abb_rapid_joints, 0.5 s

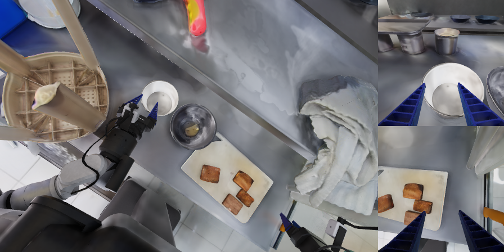R joints 15 -71 -37 -134 -86 82 -63, 301 -344 162, 44 21 -87, 6 -98 -20, 61. L joints 25 39 -20 -144 -41 49 23, 363 282 121, 96 14 -26, 14 -99 0, 58. Camera 213 147 760, 24 -5 -97, 56 -81 18
T_ROB_R: MoveAbsJ [15.5,-70.5,-36.8,-134.5,-85.6,82.3,-62.9], vmax, fine, tool0;
T_ROB_R: g_MoveTo 61.4;
T_ROB_L: MoveAbsJ [24.5,38.9,-20.4,-144.1,-41.4,48.8,23.4], vmax, fine, tool0;
T_ROB_L: g_MoveTo 57.9;

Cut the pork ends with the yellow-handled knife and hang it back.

T_ROB_R: MoveAbsJ [32.7,-66.7,-58.6,-132.5,-89.5,84.3,-74.8], vmax, fine, tool0;
T_ROB_R: g_MoveTo 60.7;
T_ROB_L: g_MoveTo 58.9;
